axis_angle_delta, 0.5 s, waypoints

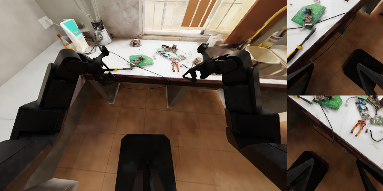R 553 -233 173, 50 36 -79, 58 -81 1, 99. L 532 200 173, 38 -49 -79, -79 -61 0, 99. Base. Camera 218 24 492, 50 0 -87, 1 -100 0

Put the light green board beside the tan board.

right position: 0.0 0.0 0.0
left position: 0.0 0.0 0.0
base: 2.5 0.4 0.0
